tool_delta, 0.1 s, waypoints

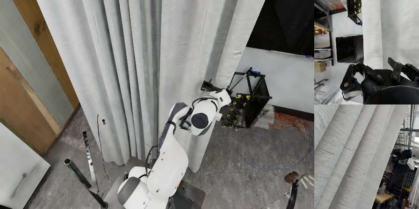R 326 751 706, 46 27 84, -87 -1 49, 88. Camera 1437, 0 80 60, 100 0 0

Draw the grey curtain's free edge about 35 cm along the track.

R488498516500499499500
